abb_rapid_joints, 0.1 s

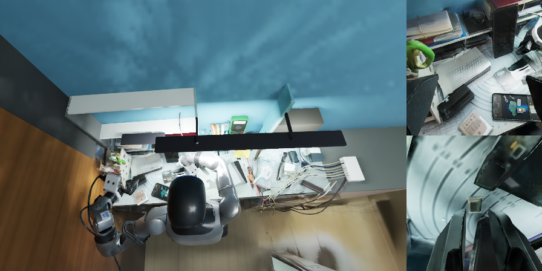R joints -99 -8 106 35 -50 -37 22, 292 67 17, 23 22 -95, -67 75 1, 20. L joints 38 65 105 -36 -67 85 -51, 161 274 258, 76 -30 -58, -36 -93 1, 82. Camera -25 -38 1046, 42 -2 -91, -6 -100 -1
T_ROB_R: MoveAbsJ [-98.7,-7.9,105.9,34.7,-50.3,-37.0,21.7], vmax, fine, tool0;
T_ROB_R: g_MoveTo 20.5;
T_ROB_L: MoveAbsJ [37.6,64.8,105.4,-36.1,-66.9,84.8,-51.1], vmax, fine, tool0;
T_ROB_L: g_MoveTo 81.8;

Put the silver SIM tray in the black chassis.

T_ROB_R: MoveAbsJ [-97.8,-7.3,106.8,35.5,-51.4,-36.6,21.2], vmax, fine, tool0;
T_ROB_R: g_MoveTo 21.2;
